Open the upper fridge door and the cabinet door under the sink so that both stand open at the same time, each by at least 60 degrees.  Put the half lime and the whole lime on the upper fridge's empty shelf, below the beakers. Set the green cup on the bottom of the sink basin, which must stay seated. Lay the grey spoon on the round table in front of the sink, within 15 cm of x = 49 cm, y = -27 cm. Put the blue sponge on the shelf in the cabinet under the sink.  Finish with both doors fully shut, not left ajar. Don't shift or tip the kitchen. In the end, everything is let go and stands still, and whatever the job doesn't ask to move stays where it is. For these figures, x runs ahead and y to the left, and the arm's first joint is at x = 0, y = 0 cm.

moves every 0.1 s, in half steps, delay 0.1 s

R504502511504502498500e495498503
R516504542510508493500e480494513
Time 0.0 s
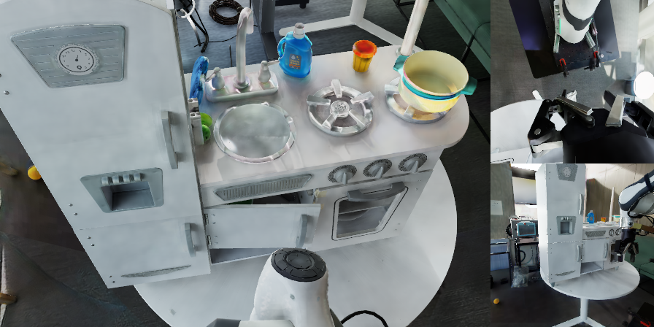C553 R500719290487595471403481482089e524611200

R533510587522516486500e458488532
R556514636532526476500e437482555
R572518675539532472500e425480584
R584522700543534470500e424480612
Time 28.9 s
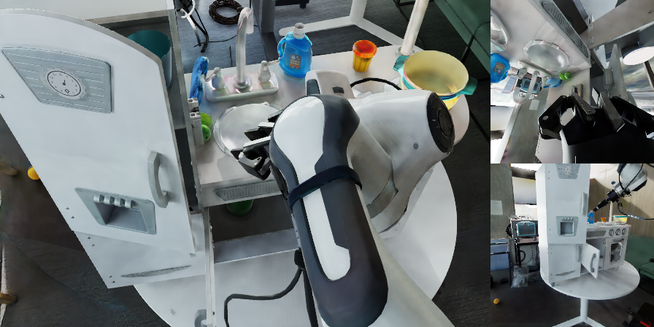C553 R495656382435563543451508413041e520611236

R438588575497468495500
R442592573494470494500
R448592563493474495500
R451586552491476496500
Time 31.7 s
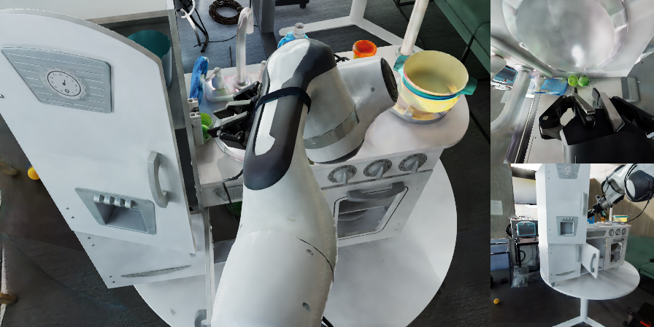C553 R482672405424558528473511404041e501628271

R501504497
R501506497
R499506498
R500502500
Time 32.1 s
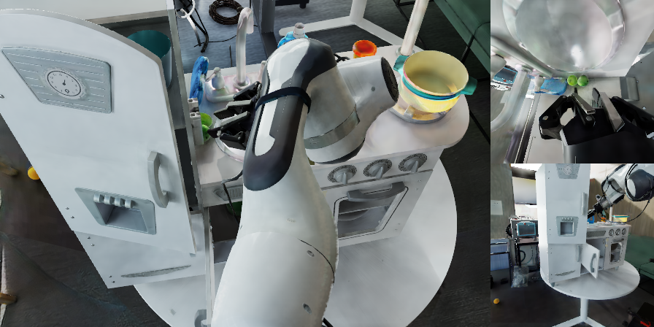C553 R482673405424559528473510404041e501628271

hold
hold
hold
hold
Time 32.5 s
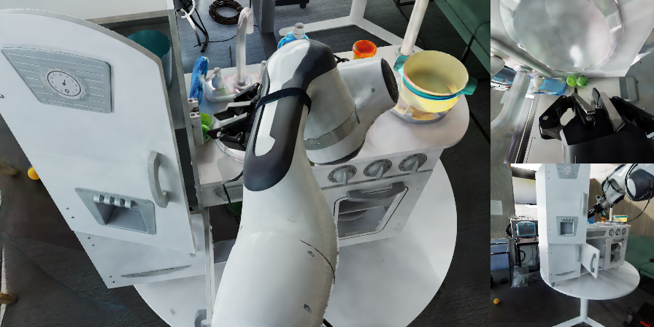C553 R482673405424558528473510404041e501628271

hold
R502502504
hold
hold
hold
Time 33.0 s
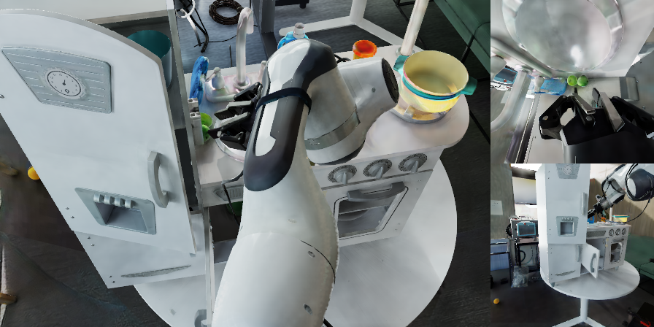C553 R482672405424558528473511404041e501628271

hold
R492520502
R487536505
R485540506
R480538509
R479532511
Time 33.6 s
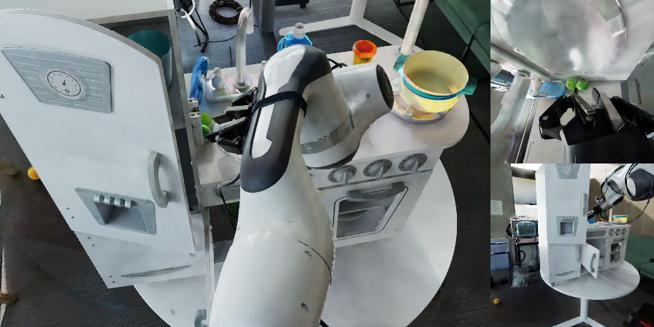C553 R480677405424559528473510404041e500628271

R480526513
R483522514
R484518516
R485516518
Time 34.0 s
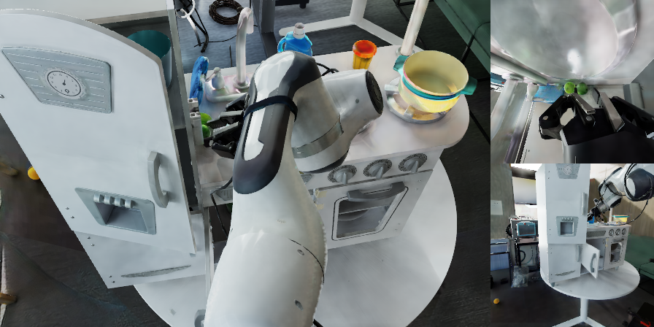C553 R477680405424559528473510404041e499628271

R485514518
R483514519
R485512519
R489510517
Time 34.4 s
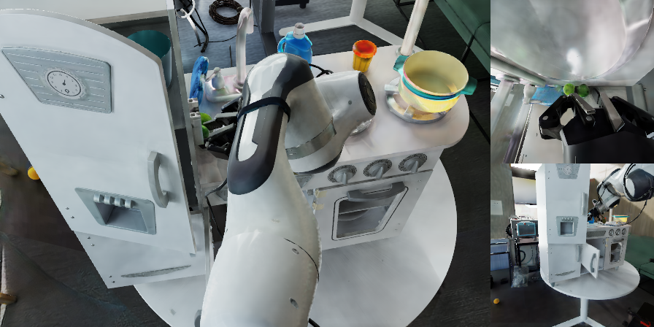C553 R475681406424559528473510404041e499628271

R495506516
R497504515
R497502515
R497502515
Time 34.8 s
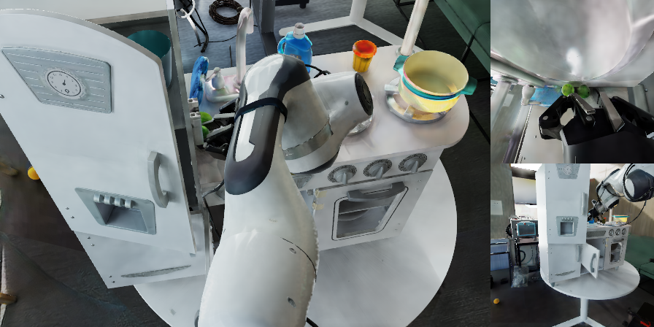C553 R475682406425560528473510404041e498629271

R497502515
R498502513
R499500510
R499498507
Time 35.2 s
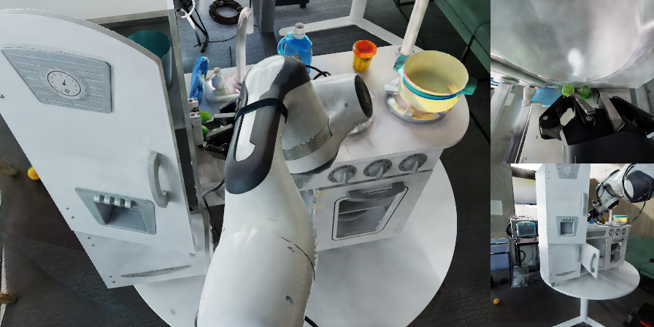C553 R475682407424559529473511404041e498629272

R499496503
hold
hold
hold
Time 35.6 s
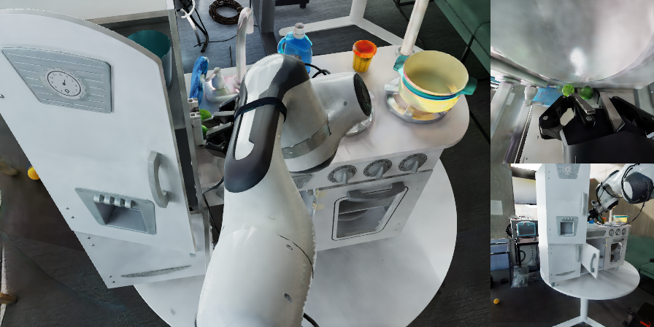C553 R475682408424558529473512405041e498630273

hold
R500500496
R500500496
R500500496
R500500496
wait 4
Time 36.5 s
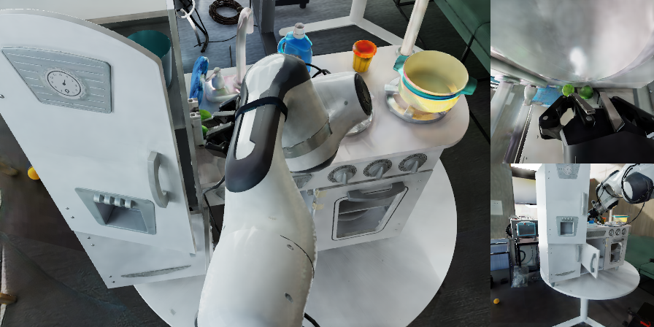C553 R475682408424558528473511404041e498630273

hold
R500500500499500498460
R500500500499500498460
R500500500499500498463
R502500499499500498468
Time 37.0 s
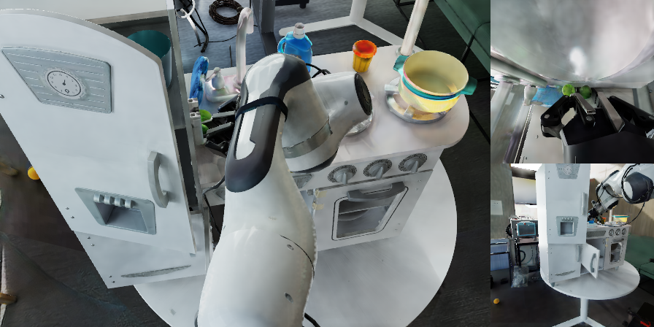C553 R475682408424558528473511404032e498630273

R502500499499500498468
R502500499499500498468
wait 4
R520482491
R539464483
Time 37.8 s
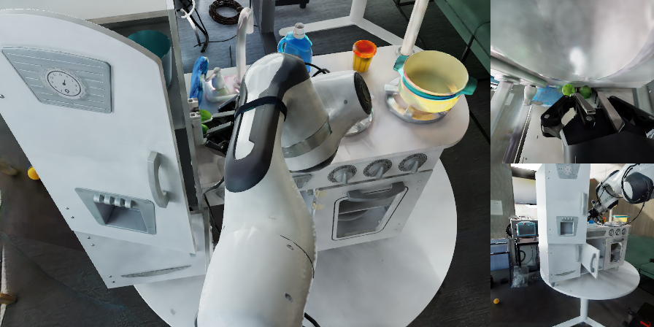C553 R475682408424559528473511404032e499630272

R551454461498496501490
R554448436496492502490
R545454432496492502490
R533466418495490503490
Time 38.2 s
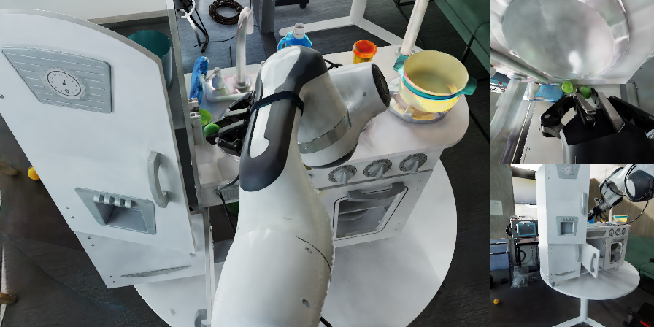C553 R483676402425561524477510403032e502627270

R522478406493488504490
R513488406491486505490
R511490398491486505490
R511490394491484505490
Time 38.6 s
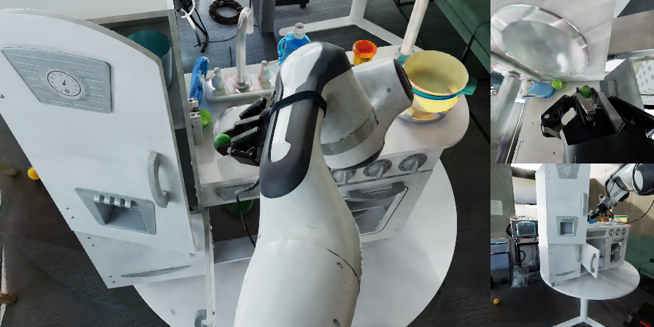C553 R487674391424563516483505402032e505623265

R509490399494484506490
R487484400497482506490
R464484401498482505490
R459488420501484506490
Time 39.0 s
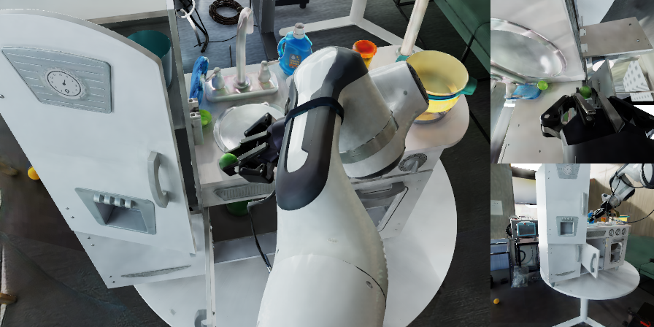C553 R488672379423564507490499401032e508619260

R441488434503486505490
R433490448504488507490
R428492455504490507490
R424492461503492505490
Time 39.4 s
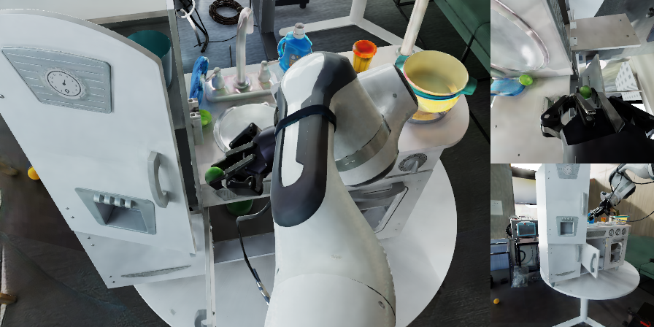C553 R480670371422563501498498400032e509616254

R438494457505496504490
R448496451
R460496440505502504490
R467494431505504504490
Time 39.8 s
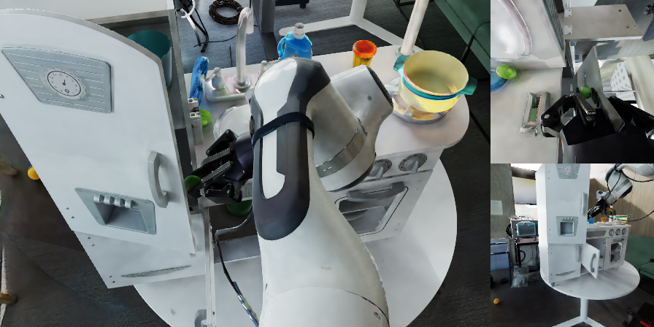C553 R473669366423564498501498400032e510614249

R468494424503504505490
R466494421504504507490
R460496417504504507490
R455498417504504507490
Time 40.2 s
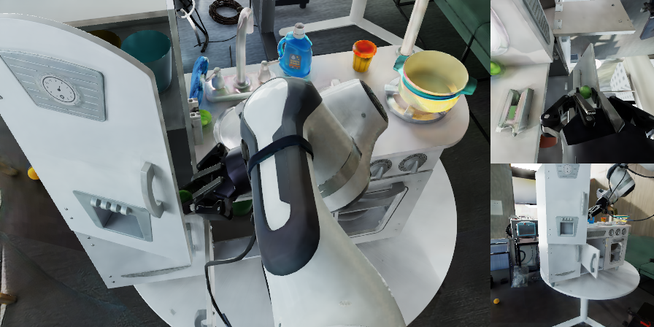C553 R469668357423563498501498400032e514611240

R450500416503504505490
R445500416503504505490
R442500418503510505490
R441500421505516504490
